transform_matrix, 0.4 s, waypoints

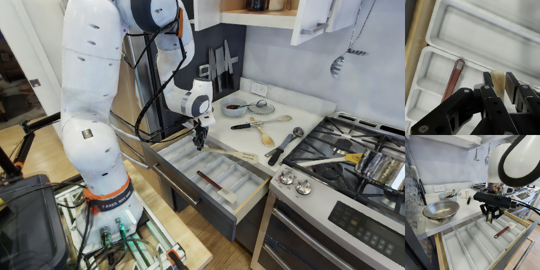R 441 107 14, -7 2 -100, 90 43 -5, 22. Camera -41 -505 637, 52 63 -58, 76 -64 -2
matrix: -0.430 0.901 -0.067 0.441 0.902 0.432 0.023 0.107 0.050 -0.050 -0.997 0.014; gripper: 0.022

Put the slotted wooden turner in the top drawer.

matrix: -0.127 0.989 -0.073 0.373 0.988 0.133 0.082 0.092 0.090 -0.062 -0.994 -0.035; gripper: 0.000
